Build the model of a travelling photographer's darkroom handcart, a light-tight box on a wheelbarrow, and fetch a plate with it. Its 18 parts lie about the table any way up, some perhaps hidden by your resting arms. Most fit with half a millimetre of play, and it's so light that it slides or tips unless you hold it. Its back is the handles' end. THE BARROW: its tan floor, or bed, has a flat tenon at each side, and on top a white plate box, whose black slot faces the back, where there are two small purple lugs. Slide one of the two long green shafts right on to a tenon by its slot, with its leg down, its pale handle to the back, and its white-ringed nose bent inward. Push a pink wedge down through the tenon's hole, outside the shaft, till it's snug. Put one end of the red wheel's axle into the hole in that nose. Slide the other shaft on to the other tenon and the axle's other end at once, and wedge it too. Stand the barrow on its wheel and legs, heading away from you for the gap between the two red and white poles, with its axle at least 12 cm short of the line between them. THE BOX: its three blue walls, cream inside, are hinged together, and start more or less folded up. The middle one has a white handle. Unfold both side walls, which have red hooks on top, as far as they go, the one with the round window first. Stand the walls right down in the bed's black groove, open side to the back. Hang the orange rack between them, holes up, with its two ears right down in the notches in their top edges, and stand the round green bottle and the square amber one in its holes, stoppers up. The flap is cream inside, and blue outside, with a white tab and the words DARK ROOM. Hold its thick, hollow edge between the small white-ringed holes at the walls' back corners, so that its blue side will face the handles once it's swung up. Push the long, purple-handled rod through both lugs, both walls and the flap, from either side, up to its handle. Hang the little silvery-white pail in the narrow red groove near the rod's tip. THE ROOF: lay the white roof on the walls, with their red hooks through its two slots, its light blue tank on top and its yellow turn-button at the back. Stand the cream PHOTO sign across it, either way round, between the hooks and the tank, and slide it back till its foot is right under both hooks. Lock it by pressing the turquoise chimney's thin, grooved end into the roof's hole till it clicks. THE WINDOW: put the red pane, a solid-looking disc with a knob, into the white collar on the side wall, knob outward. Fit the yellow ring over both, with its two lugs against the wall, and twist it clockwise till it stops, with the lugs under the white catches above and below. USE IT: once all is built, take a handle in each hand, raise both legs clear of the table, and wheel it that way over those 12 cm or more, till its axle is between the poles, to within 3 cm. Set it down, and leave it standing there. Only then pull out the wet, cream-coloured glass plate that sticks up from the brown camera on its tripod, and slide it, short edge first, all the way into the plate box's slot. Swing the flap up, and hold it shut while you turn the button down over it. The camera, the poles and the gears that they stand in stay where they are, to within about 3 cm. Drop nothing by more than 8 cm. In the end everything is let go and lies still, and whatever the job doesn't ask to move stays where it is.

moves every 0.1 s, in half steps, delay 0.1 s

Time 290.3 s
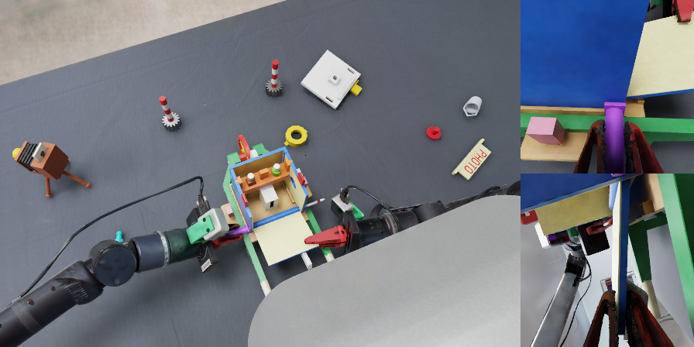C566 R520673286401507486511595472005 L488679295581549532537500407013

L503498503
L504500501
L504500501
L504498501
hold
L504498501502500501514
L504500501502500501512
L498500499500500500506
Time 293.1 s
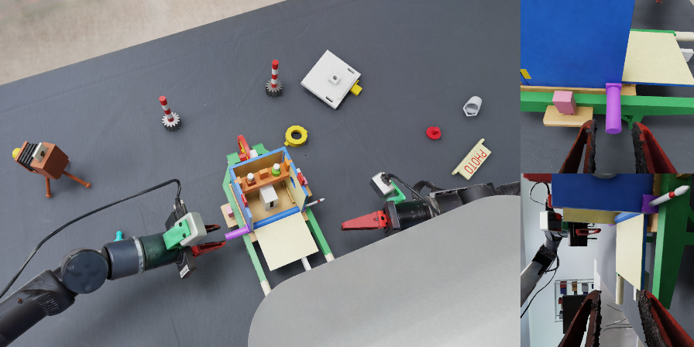C566 R537668293403520490519598510024 L479674292581548533538500407024

R548502552552496472505
R548510552553498470507
R531504534527496481505
R531506534522492479500
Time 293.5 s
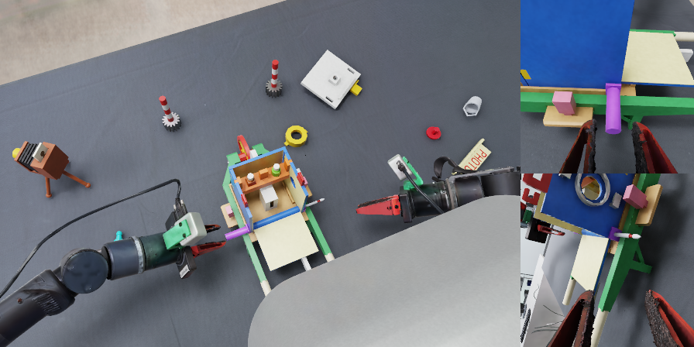C566 R546669302409541501537581547033 L479674292581548533538500407024

R543518550534488470505
R556522566543488463505
R560524571544488462507
R559524573543486463505
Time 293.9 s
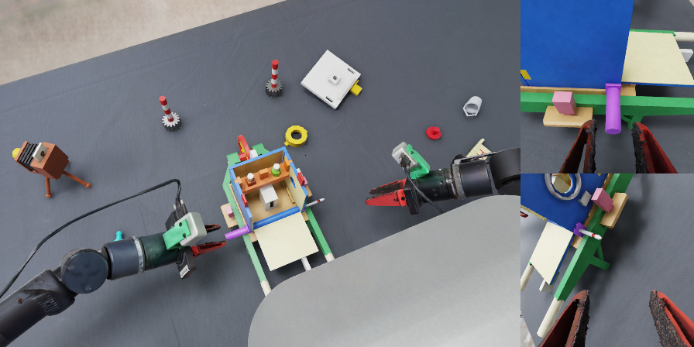C566 R554673311419559505546557569040 L479674292581548533538500407024

R559522573539484462507
R563522575537482461505
R564520577535480460506
R566520578534480460500
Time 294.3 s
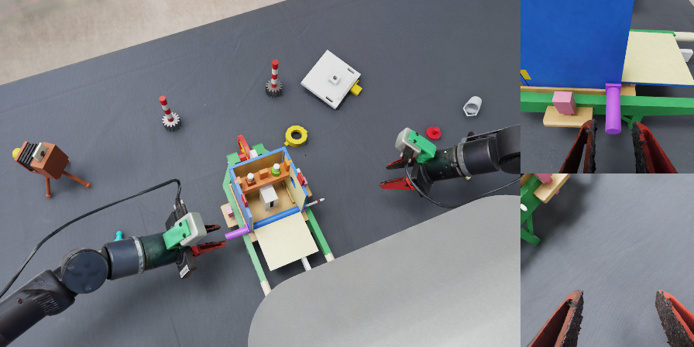C566 R566678325436576515544520587048 L479674292581548533538500407024

R566514578531478461507
R563514575529476460505
R565512574525474460506
R566510572523472460500
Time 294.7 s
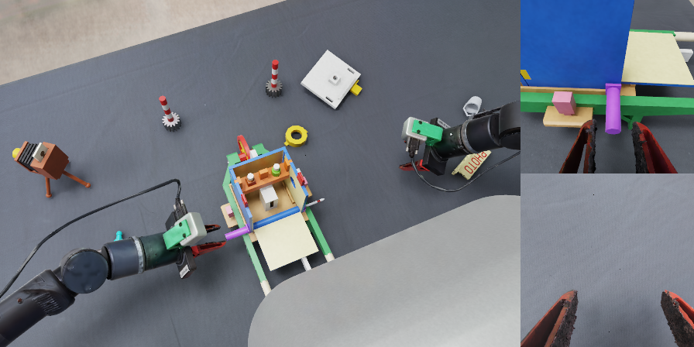C566 R578682338454586522532492594055 L479674292581548533538500407024

R570506573521472459500
R569504569519470458500
R569502569515470458500
R571500565513468458500
